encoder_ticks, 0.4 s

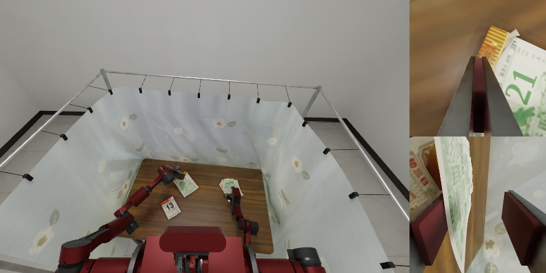R joints 91 -104 -84 -100 -1 35 -104, 510 -248 81, 91 0 -42, 42 0 91, 41. L joints -121 -92 137 -79 -12 72 -19, 657 148 59, 45 -27 -85, -48 -87 1, 0. Camera -66 -11 1236, 69 -2 -72, 0 -100 3
3086,863,1091,912,2032,2450,866,41,669,999,3602,1147,1914,2867,1831,0

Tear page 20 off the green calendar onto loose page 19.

3085,862,1090,914,2031,2445,866,70,669,999,3602,1147,1914,2867,1831,0
